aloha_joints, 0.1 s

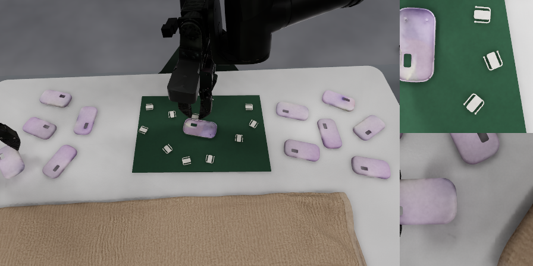R joints -68 -52 78 -66 -24 63 53, 477 -482 37, 0 1 -100, 57 -82 -1, 47. L joints -63 21 -84 -92 137 31 80, 388 -25 43, 14 -3 -99, -22 -98 0, 19. Camera 715 -23 559, -47 1 -88, 4 100 -1
[-1.102, 0.368, -1.464, -1.599, 2.395, 0.544, 1.389, 0.20, -1.191, -0.916, 1.362, -1.154, -0.422, 1.105, 0.922, 0.49]

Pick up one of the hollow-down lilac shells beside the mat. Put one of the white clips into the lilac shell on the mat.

[-1.104, 0.355, -1.474, -1.559, 2.380, 0.557, 1.359, 0.14, -1.191, -0.916, 1.362, -1.154, -0.422, 1.105, 0.922, 0.41]
